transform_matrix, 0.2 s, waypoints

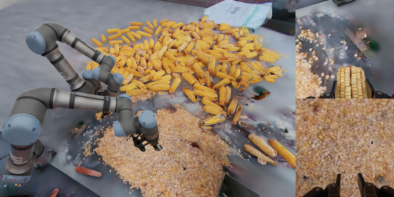R 658 -20 169, 7 14 -99, -87 49 1, 33. L 210 87 96, -28 -50 -82, -87 49 0, 50. Camera 833 -496 1114, -28 62 -73, 91 41 0
right matrix: -0.481 -0.874 0.068 0.658 -0.862 0.486 0.143 -0.020 -0.158 0.011 -0.987 0.169; gripper: 0.033
left matrix: -0.398 -0.873 -0.281 0.210 -0.714 0.487 -0.503 0.087 0.576 0.000 -0.818 0.096; gripper: 0.050

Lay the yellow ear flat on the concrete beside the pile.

right matrix: -0.481 -0.874 0.069 0.658 -0.862 0.486 0.144 -0.020 -0.160 0.010 -0.987 0.169
left matrix: -0.400 -0.874 -0.278 0.215 -0.715 0.487 -0.502 0.088 0.574 -0.002 -0.819 0.099; gripper: 0.010
